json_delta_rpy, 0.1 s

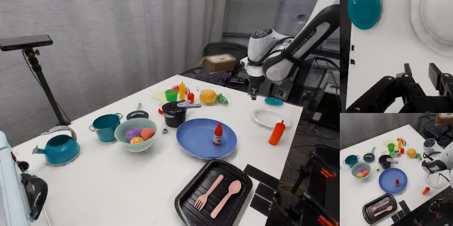R 500 -307 97, -2 -42 -91, -20 89 -41, 31. Camera 317 569 496, 56 -63 -53, -76 -65 -2

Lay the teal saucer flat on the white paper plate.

{"arm": {"position": {"x": -14.9, "y": -22.4, "z": -4.4}, "rotation": {"roll": -1.4, "pitch": -1.1, "yaw": -1.8}, "grip": 0.29}}
